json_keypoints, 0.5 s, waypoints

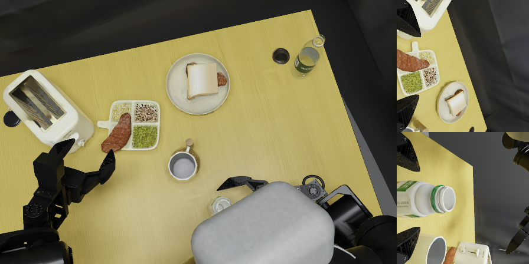R 164 1 131, 8 95 -31, 100 -9 0, 90. L 392 266 257, 70 -41 -58, -50 -87 0, 92. Camera 158 59 1127, 22 -6 -97, -25 -97 0
{"right": {"points": [154.6, -112.2, 168.8, 109.5, 6.1, 131.2, 219.4, -3.3, 131.5]}, "left": {"points": [307.7, 314.7, 327.2, 363.8, 217.2, 257.2, 420.0, 314.5, 256.9]}}

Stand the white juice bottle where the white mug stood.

{"right": {"points": [154.6, -112.2, 168.5, 119.6, 5.3, 131.0, 209.2, -2.5, 131.2]}, "left": {"points": [307.7, 314.4, 327.5, 363.9, 216.9, 257.4, 420.0, 314.3, 257.2]}}
